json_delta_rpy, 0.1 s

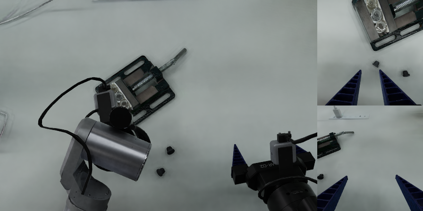R 341 -207 97, 80 14 -58, 14 -99 -5, 103. L 365 95 63, 25 1 -97, 17 -98 4, 40. Camera 189 20 1012, 26 -1 -96, -5 -100 0

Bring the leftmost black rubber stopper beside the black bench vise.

{"left": {"position": {"x": -1.4, "y": -7.9, "z": -0.4}, "rotation": {"roll": -1.1, "pitch": 2.3, "yaw": 1.1}, "grip": 0.31}}
